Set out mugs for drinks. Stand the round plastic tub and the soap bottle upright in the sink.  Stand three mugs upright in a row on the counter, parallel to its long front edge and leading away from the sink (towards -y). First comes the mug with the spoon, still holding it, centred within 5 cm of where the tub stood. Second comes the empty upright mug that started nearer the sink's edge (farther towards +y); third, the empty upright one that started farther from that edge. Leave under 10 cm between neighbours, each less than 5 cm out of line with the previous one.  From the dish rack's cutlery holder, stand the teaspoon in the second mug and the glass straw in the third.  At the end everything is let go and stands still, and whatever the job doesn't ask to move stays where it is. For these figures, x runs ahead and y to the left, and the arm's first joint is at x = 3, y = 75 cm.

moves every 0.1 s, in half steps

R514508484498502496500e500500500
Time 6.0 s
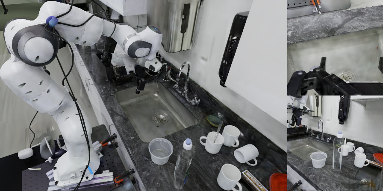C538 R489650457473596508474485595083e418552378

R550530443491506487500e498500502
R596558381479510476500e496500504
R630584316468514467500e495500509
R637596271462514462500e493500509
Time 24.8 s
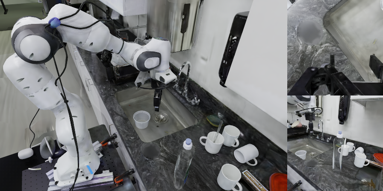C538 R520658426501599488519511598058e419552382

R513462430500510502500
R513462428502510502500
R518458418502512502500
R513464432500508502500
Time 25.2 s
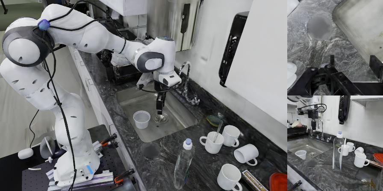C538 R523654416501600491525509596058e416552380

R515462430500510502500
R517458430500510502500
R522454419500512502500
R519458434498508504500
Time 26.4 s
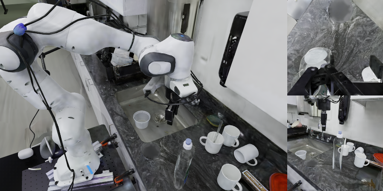C538 R532639387502600498541501591058e413553377

R528462423496510504500
R530462420497510506500
R535460410497512506500
R532466424495510507500
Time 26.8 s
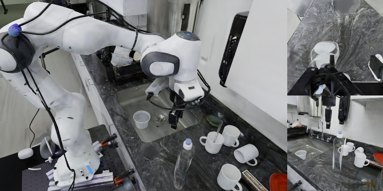C538 R535634376503600500547498588058e414552377

R532468424495510507500
R531470430495508509500
R531470430497508508500
R529472435497508508500
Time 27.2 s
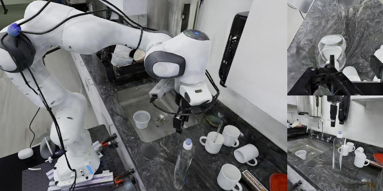C538 R538630368504600501551497586058e417552377

R526476443497506508500
R521480454497506508500
R518484462497504508500
R517486468497504508500
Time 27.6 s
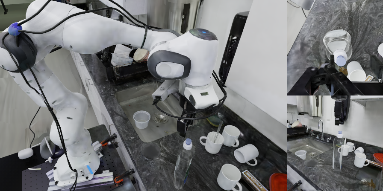C538 R541627362503600501553497585058e419552377

R515488472497504508500
R515488472497504508500
R515488472497504508500
R515490472497502508500
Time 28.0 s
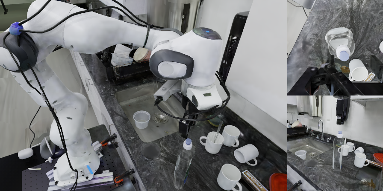C538 R542626359503600501555497584058e421552376

R512492479497502508500
R510494483497502508500
R509496487499500508500
R507496489499500506500
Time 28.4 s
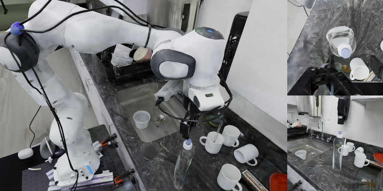C538 R542626358503600501555498583058e422551376

R507496489499500506500
R507496491499500506500
R507498493499500506500
R508500495
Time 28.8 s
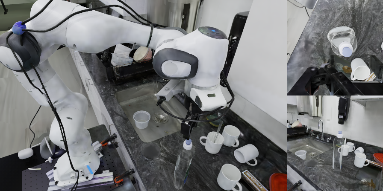C538 R543625357501600501555499583058e423551376

R506500495
hold
hold
hold
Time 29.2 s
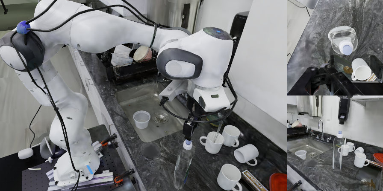C538 R544625356500600500555500583058e426551377

R496498502
R496500502
R496500502
R496500502
R496500502
R496500502
R496500502
R496500502
R496500502
R496502502
R496504500
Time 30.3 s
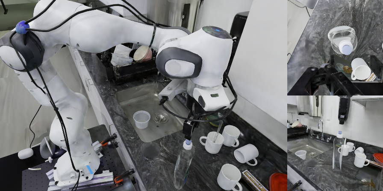C538 R543625357500600501555499583058e425551377

R496504500
hold
hold
hold
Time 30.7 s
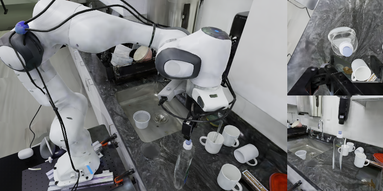C538 R543625357500600501555499583058e425551377

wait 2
R502522498
R500544498
R502560498
R502568496
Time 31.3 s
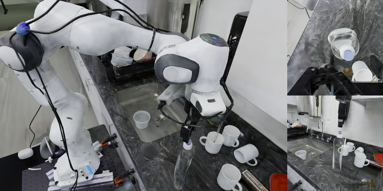C538 R542630357499600501555499583058e425551376

R504566496
R506562495
R507558493
R509554493
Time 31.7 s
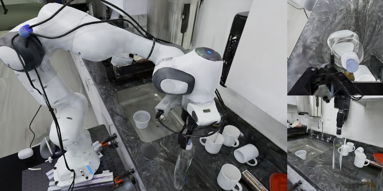C538 R541639358500600501555499583058e425551376

R509540493
R511524493
R511512493498500498460
R513506491498500498460
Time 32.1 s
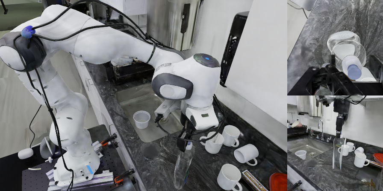C538 R541643358500600501555499583051e425551376

R511504491498500498460
R511504491498500500460
R509504493498500500462
R508504495498500500470
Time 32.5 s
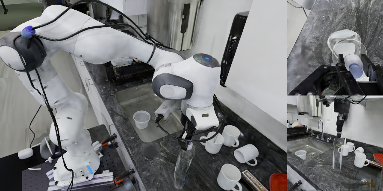C538 R542643357500600501555499583030e426551376

R508504495498500500470
R506504495498502500470
R506504497
R504504498
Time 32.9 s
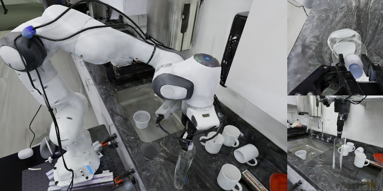C538 R542643357501600500555499584030e426551376

R504504498
R502504500
R502488500
R500470500
R500458500
